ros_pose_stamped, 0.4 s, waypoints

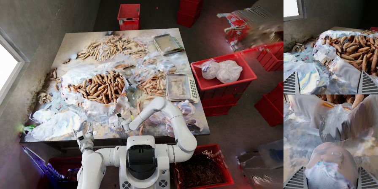R 420 243 59, 47 41 -78, 46 -87 -18, 102. L 273 439 325, 84 40 -37, 44 -90 0, 119. Camera -169 -12 1364, 56 0 -83, -4 -100 -3
right_pose: {position: {x: 0.4204, y: 0.2427, z: 0.0587}, orientation: {x: -0.923, y: -0.199, z: -0.288, w: 0.159}}
right_gripper: {position: 0.1015}
left_pose: {position: {x: 0.2734, y: 0.4394, z: 0.3248}, orientation: {x: -0.806, y: -0.186, z: -0.548, w: 0.124}}
left_gripper: {position: 0.1191}

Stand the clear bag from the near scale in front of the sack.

right_pose: {position: {x: 0.4210, y: 0.2437, z: 0.0508}, orientation: {x: -0.923, y: -0.198, z: -0.289, w: 0.160}}
right_gripper: {position: 0.0619}
left_pose: {position: {x: 0.2735, y: 0.4392, z: 0.3248}, orientation: {x: -0.806, y: -0.185, z: -0.548, w: 0.124}}
